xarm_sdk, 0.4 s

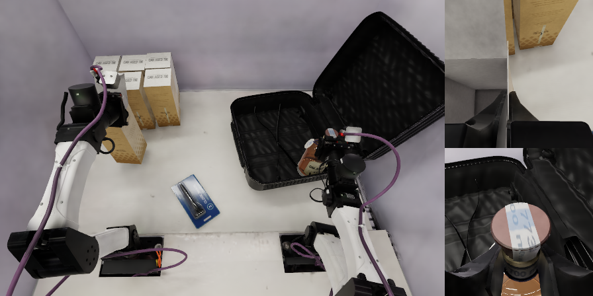R 309 -362 215, 98 -16 -7, -16 -99 2, 33. L 380 319 281, 87 -6 -48, -8 -100 -1, 4. Camera -108 10 852, 52 -2 -85, -1 -100 1
right.set_servo_cartesian([309.4, -361.9, 214.9, 165.5, -85.7, 5.5])
right.set_gripper_position(295)
left.set_servo_cartesian([379.7, 319.1, 280.6, -178.4, -61.2, -5.7])
left.set_gripper_position(31)

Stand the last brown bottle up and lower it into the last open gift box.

right.set_servo_cartesian([292.0, -373.7, 204.6, 178.7, -87.6, -12.6])
right.set_gripper_position(0)
left.set_servo_cartesian([361.6, 251.3, 288.3, -179.3, -61.8, 2.0])
left.set_gripper_position(0)
